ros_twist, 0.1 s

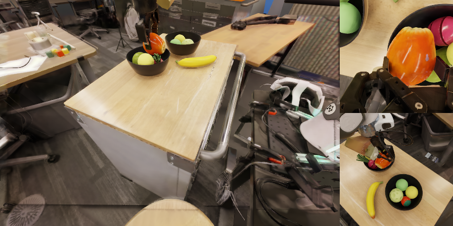R 668 -35 96, 5 -21 -98, -11 97 -22, 72. Camera 370 446 305, 29 -61 -74, -91 -41 -2

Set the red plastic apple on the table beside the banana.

twist: {linear: {x: -0.005, y: -0.001, z: 0.120}, angular: {x: -0.02, y: 0.03, z: 0.00}}
gripper: {position: 0.032}
